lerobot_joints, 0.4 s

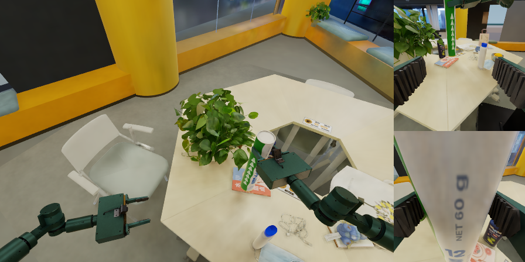R joints -93 55 55 -122 -39 47 68, 517 -256 420, 93 29 -20, 30 -95 1, 68. L joints 87 77 -80 -62 -116 59 118, 334 199 273, 26 -96 -10, -97 -26 0, 80. Torso joints 177. Base. Camera 61 0 1003, 69 0 -73, 0 -100 0
{"right_j1.pos": -92.7, "right_j2.pos": 55.1, "right_j3.pos": 55.4, "right_j4.pos": -122.5, "right_j5.pos": -39.5, "right_j6.pos": 46.5, "right_j7.pos": 67.9, "right_grip.pos": 85, "left_j1.pos": 86.9, "left_j2.pos": 77.1, "left_j3.pos": -80.2, "left_j4.pos": -61.8, "left_j5.pos": -116.3, "left_j6.pos": 58.5, "left_j7.pos": 118.1, "left_grip.pos": 100, "t1.pos": 177.4, "forward.pos": 0.0, "left.pos": 0.0, "turn_left.pos": 0.0}

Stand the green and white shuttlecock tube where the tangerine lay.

{"right_j1.pos": -95.6, "right_j2.pos": 70.7, "right_j3.pos": 49.5, "right_j4.pos": -117.7, "right_j5.pos": -50.8, "right_j6.pos": 44.7, "right_j7.pos": 62.4, "right_grip.pos": 33, "left_j1.pos": 86.9, "left_j2.pos": 77.1, "left_j3.pos": -80.2, "left_j4.pos": -61.8, "left_j5.pos": -116.3, "left_j6.pos": 58.5, "left_j7.pos": 118.1, "left_grip.pos": 99, "t1.pos": 177.4, "forward.pos": 0.0, "left.pos": 0.0, "turn_left.pos": 0.0}
